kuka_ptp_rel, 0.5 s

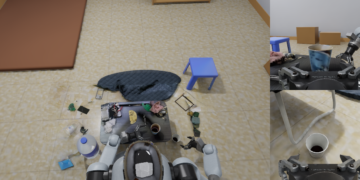R joints -85 50 37 69 5 2 -49, 331 -426 131, 48 42 -77, 65 -76 -1, 102. L joints 70 -76 -11 -85 -5 -10 55, 378 -100 317, 27 -95 -13, -96 -27 0, 102. Camera -91 25 1667, 55 -2 -84, -5 -100 -1

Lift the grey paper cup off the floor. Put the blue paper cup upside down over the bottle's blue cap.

R: PTP_REL {A1 13.05, A2 5.33, A3 -8.99, A4 -12.93, A5 -6.04, A6 4.87, A7 1.33}
L: PTP_REL {A1 -4.81, A2 -2.23, A3 7.53, A4 4.77, A5 0.26, A6 -0.03, A7 -6.56}
